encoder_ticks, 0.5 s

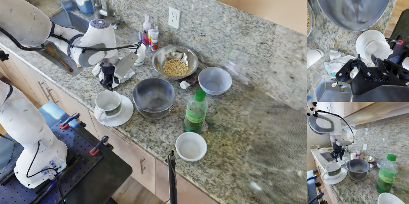R joints -6 -14 2 -158 1 145 -108, 387 -29 303, 1 0 -100, -98 -21 -1, 46. Camera -66 -632 1181, 45 37 -81, 63 -78 -1
1981,1894,2067,254,2055,3693,820,46

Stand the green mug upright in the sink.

1981,1998,2067,242,2052,3806,825,46
